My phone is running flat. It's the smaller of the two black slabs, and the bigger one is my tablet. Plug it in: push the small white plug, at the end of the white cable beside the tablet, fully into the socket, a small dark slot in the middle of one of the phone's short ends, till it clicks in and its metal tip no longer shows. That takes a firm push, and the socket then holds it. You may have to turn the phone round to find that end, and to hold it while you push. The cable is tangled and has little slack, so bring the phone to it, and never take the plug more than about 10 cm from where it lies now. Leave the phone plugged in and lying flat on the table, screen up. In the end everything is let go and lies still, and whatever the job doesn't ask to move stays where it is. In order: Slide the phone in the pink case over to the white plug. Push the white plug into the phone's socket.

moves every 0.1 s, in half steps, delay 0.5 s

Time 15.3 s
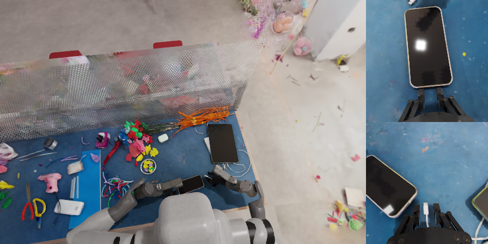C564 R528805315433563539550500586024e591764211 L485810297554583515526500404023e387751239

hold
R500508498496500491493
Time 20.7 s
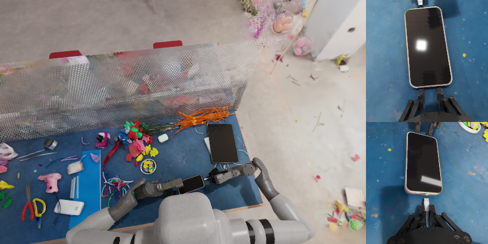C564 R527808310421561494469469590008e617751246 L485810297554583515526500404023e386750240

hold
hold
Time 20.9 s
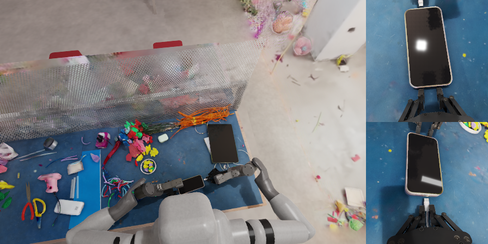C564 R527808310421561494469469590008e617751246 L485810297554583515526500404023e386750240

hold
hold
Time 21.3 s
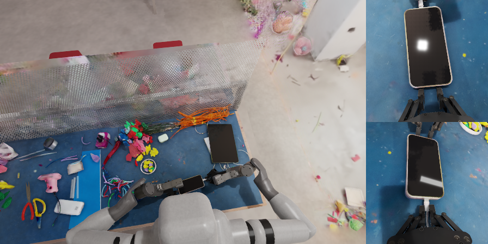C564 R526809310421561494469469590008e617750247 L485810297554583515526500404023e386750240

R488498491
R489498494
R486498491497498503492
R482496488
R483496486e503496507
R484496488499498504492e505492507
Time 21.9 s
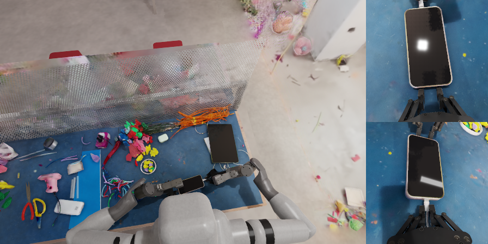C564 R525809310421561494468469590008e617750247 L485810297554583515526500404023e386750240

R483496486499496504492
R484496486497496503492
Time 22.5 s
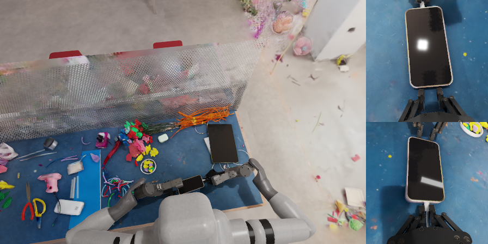C564 R524809309421561493469469590008e618750248 L484810297554583515527501404023e386750240

R486496487 L506498499
R486496487 L506498499
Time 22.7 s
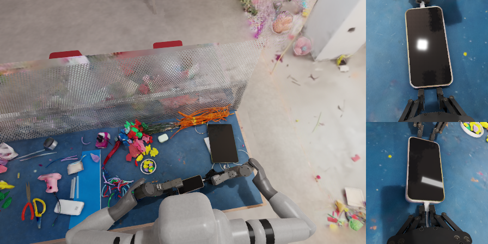C564 R523809309421561493468469590008e618750249 L484810297554583515527501404023e386750240

R486496487 L506498499
R486496487 L506498499
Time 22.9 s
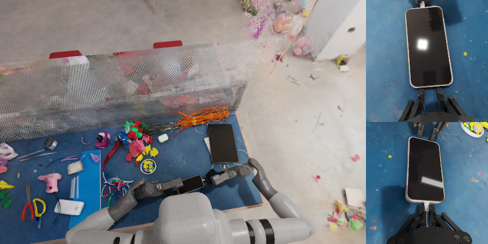C564 R523809309421561493468469590008e618750249 L484810297553583515527500404023e386750240

R486496487 L506498499
R486496487 L506498499
R486496487 L506498499
R486496487 L506498499
R493498492500500502492 L505498497
R500500500500500500492 L501498496
R500500500500500500514
R500500498500500500512
R500500498500500500509
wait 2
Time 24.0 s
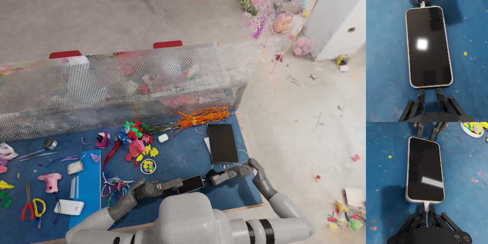C564 R523809309421561493468469590008e618749249 L484810297553583515527501404023e386750240

hold
hold
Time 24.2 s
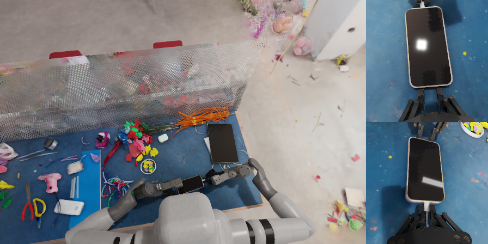C564 R523808309421561493468469590014e618749249 L484810297554583515526500404023e386749240

R503490497 L494492501
R505478495 L487484503
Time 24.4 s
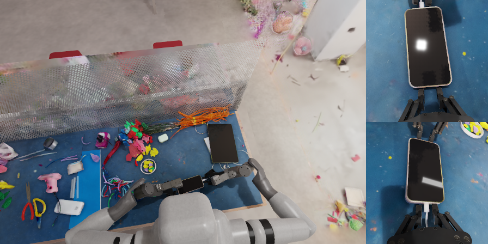C564 R523808308421561493468469590019e618749249 L484810297554583515526500404023e386749240

R505484497 L489490504
R506486499 L492486510
R506480499 L491480512
R509476498 L488476518
R509476496 L488476518
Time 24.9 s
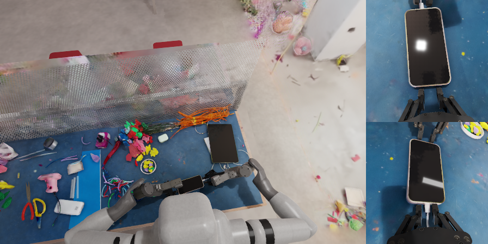C564 R523807308421561492468470590019e618748248 L484809297554583515526500404023e385749240

R509476498 L490474518
R509478498 L490474518
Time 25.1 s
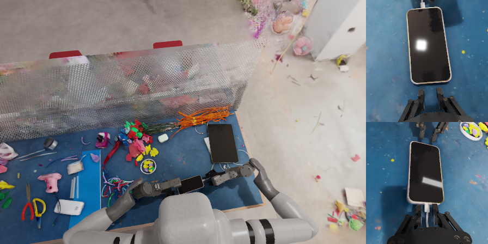C564 R524805308421561493468469590019e619747248 L483807297555583514526500403023e385747240

R509478498e515472505 L490476518e491480512
R507482497e513474507 L491482514e492480510
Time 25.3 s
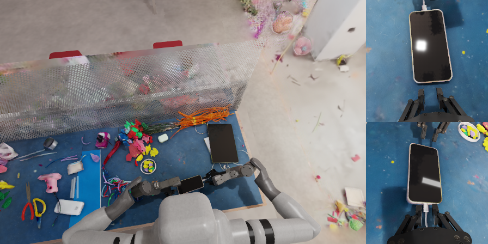C564 R524803308421560493468469590019e620746248 L482806298555583515526500403023e384747240

R504492499 L492492509
L495500503
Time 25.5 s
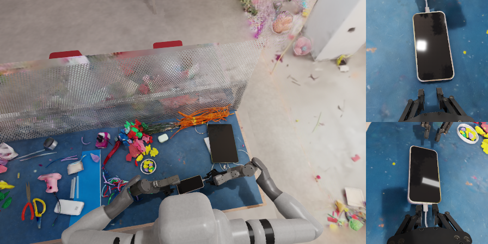C564 R525800307421560493468469590019e621744248 L481803300555583515526500403023e384746241

hold
hold
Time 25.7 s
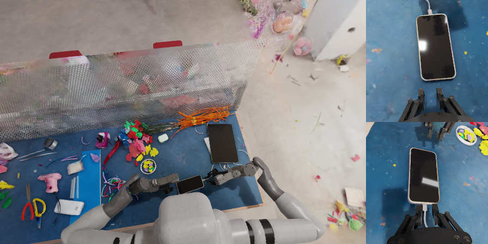C564 R526797307421560493469469590019e623741248 L481800301555582514526500403023e383744242

hold
hold
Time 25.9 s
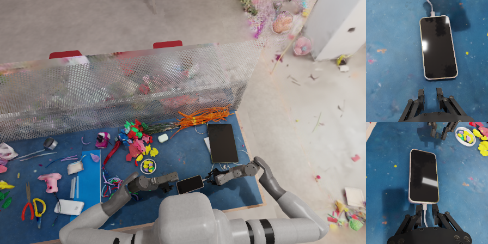C564 R527796307421561493468469590019e624739248 L480799302555582515526500403023e383743243

hold
hold
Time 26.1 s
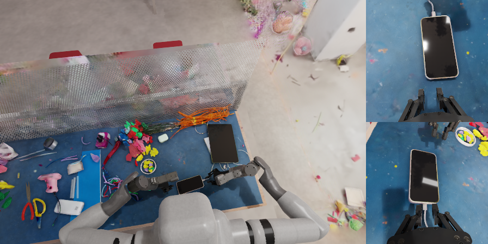C564 R527796307421561493468469590019e624739248 L480798303554582515526501404023e383743243

hold
hold
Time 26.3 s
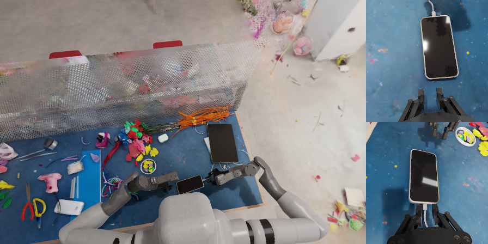C564 R527796307421561493468470590019e624739248 L480798303554583515526501404023e383743243

hold
hold
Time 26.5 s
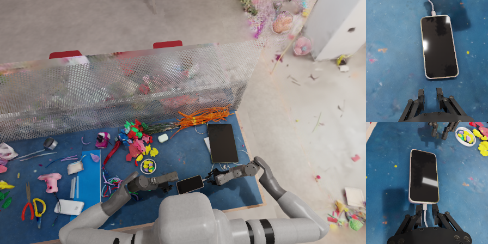C564 R527796307421561493468470590019e624739248 L479799303554583515526500404023e383743243

hold
hold
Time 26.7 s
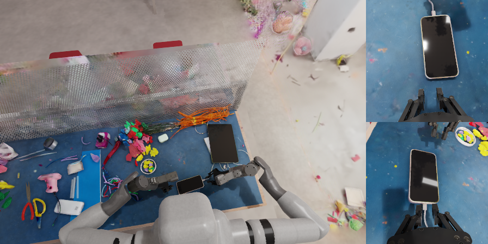C564 R527796307421561493468470590019e624739248 L479799303554583515526500404023e383743243

hold
hold
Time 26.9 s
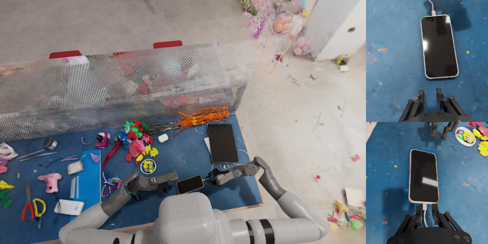C564 R527796307421561493468469590019e624739248 L479799303554583515526500404023e383743243

done
